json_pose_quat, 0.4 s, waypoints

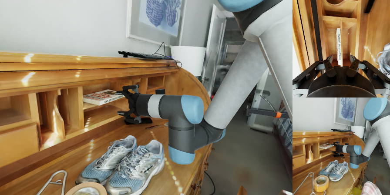R 635 -28 251, 98 -4 -18, -18 1 -98, 65. Camera 259 383 430, 51 -82 -26, -83 -55 7
{"arm": {"position": [0.635, -0.028, 0.251], "rotation": [0.446, -0.533, 0.552, -0.462], "gripper": 0.065}}

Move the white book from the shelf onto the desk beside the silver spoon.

{"arm": {"position": [0.662, -0.023, 0.253], "rotation": [0.445, -0.533, 0.550, -0.464], "gripper": 0.055}}
